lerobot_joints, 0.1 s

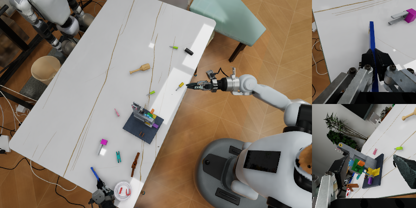R joints -90 63 55 129 98 -29 3, 469 -234 158, 89 44 -5, 20 -49 -85, 77. L joints 24 -36 -2 -68 -47 31 34, 692 376 26, 72 -45 -53, -47 -88 10, 8. Camera 450 205 1100, 13 -28 -95, -91 -41 0
{"right_j1.pos": -89.7, "right_j2.pos": 62.8, "right_j3.pos": 54.8, "right_j4.pos": 128.9, "right_j5.pos": 98.3, "right_j6.pos": -29.4, "right_j7.pos": 3.2, "right_grip.pos": 76, "left_j1.pos": 23.7, "left_j2.pos": -36.4, "left_j3.pos": -2.1, "left_j4.pos": -68.3, "left_j5.pos": -46.9, "left_j6.pos": 30.7, "left_j7.pos": 33.8, "left_grip.pos": 8}

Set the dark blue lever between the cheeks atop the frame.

{"right_j1.pos": -87.9, "right_j2.pos": 55.0, "right_j3.pos": 46.6, "right_j4.pos": 127.4, "right_j5.pos": 84.1, "right_j6.pos": -22.2, "right_j7.pos": -5.7, "right_grip.pos": 60, "left_j1.pos": 26.6, "left_j2.pos": -32.1, "left_j3.pos": -4.6, "left_j4.pos": -78.2, "left_j5.pos": -47.3, "left_j6.pos": 29.2, "left_j7.pos": 31.3, "left_grip.pos": 0}
